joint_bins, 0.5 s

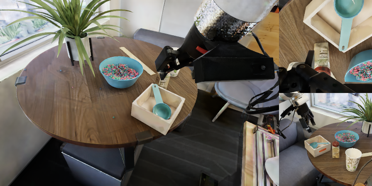R joints 23 -13 6 -126 -25 117 86, 488 171 171, 27 -29 -92, 74 67 1, 88. Camera 423 523 399, 33 -67 -66, -85 -51 10

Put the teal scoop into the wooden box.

done
